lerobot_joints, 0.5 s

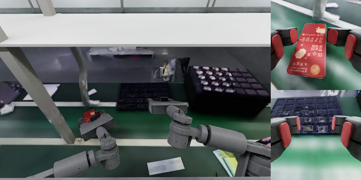R joints 140 -90 12 82 0 -81 -102, 743 -158 861, 77 1 -64, 0 -100 -1, 106. L joints -100 -105 153 -64 54 91 -101, 688 320 769, 70 46 -54, 52 -85 -3, 60. Torso joints 582. Base. Camera 133 0 1529, 74 0 -68, 0 -100 -1
{"right_j1.pos": 139.8, "right_j2.pos": -89.7, "right_j3.pos": 12.5, "right_j4.pos": 82.1, "right_j5.pos": -0.3, "right_j6.pos": -80.9, "right_j7.pos": -102.2, "right_grip.pos": 100, "left_j1.pos": -99.9, "left_j2.pos": -105.2, "left_j3.pos": 153.0, "left_j4.pos": -64.2, "left_j5.pos": 54.3, "left_j6.pos": 91.5, "left_j7.pos": -100.7, "left_grip.pos": 57, "t1.pos": 582.0, "forward.pos": 0.0, "left.pos": 0.0, "turn_left.pos": 0.0}

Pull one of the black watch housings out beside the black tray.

{"right_j1.pos": 139.8, "right_j2.pos": -89.7, "right_j3.pos": 12.5, "right_j4.pos": 82.1, "right_j5.pos": -0.3, "right_j6.pos": -80.9, "right_j7.pos": -102.2, "right_grip.pos": 100, "left_j1.pos": -107.3, "left_j2.pos": -106.8, "left_j3.pos": 155.0, "left_j4.pos": -53.8, "left_j5.pos": 47.2, "left_j6.pos": 97.0, "left_j7.pos": -110.3, "left_grip.pos": 46, "t1.pos": 582.0, "forward.pos": -0.2, "left.pos": 0.0, "turn_left.pos": 0.0}
